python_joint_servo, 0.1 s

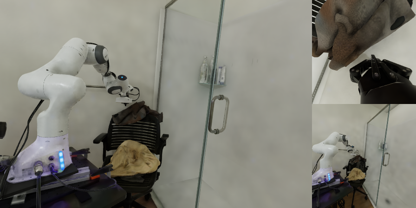R joints 40 42 -5 -88 58 171 -65, 710 464 305, 50 49 -71, -72 70 -2, 0. Camera -196 -744 518, 73 67 -12, 68 -73 7
arm.servo_j([0.690, 0.739, -0.080, -1.539, 1.008, 2.986, -1.126])
arm.gripper.move(0.000)

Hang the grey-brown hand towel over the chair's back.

arm.servo_j([0.682, 0.748, -0.082, -1.532, 1.010, 2.949, -1.133])
